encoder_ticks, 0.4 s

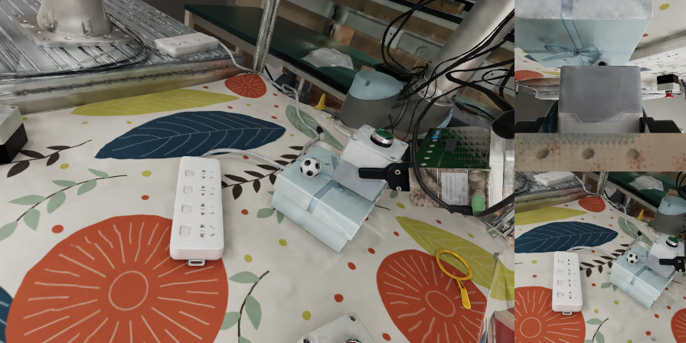R joints 42 -77 97 -67 -134 -37, 356 165 153, 10 -85 -52, 99 12 0, 70. Camera 754 252 368, -65 -46 -61, -69 69 21
2527,1168,3147,1281,523,1622,70

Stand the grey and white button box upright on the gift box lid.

2525,1184,3145,1288,515,1635,29
